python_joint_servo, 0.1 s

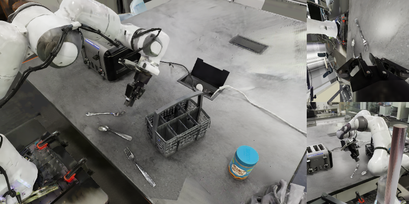R joints -14 45 10 -83 -12 82 81, 503 -88 61, -71 -2 -70, 70 11 -71, 34. Camera 67 -619 765, 52 46 -72, 66 -75 0
arm.servo_j([-0.243, 0.789, 0.166, -1.442, -0.207, 1.435, 1.414])
arm.gripper.move(0.034)

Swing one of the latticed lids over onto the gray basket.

arm.servo_j([-0.176, 0.864, 0.139, -1.273, -0.359, 1.294, 1.293])
arm.gripper.move(0.048)
